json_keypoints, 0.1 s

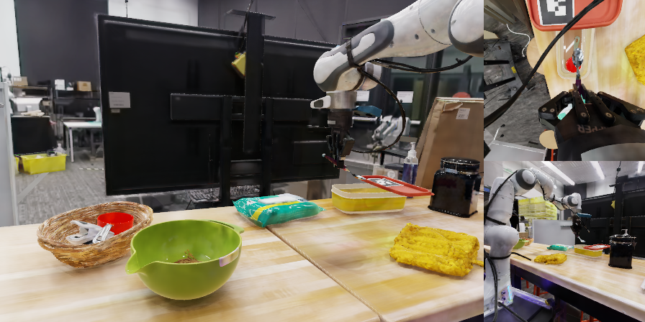R 581 -210 148, -2 -6 -100, -91 41 -1, 15. Camera -31 618 318, 79 -58 -17, -59 -81 3
{"arm": {"points": [583.1, -203.1, 267.5, 596.8, -216.9, 147.8, 565.1, -202.9, 147.6]}}

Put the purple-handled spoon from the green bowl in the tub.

{"arm": {"points": [586.8, -203.4, 265.7, 592.6, -213.1, 145.8, 574.1, -205.0, 145.9]}}
